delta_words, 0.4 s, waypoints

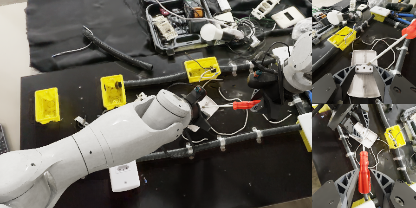R 269 706 348, -24 97 8, 15 -5 99, 26. L 125 791 372, 43 79 44, 72 0 -69, 46. Camera 860, 0 90 44, 100 0 0

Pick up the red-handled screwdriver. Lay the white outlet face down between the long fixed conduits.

R left 7 down 8 tipaway 0 close 26 L right 0 tipaway 0 close 46
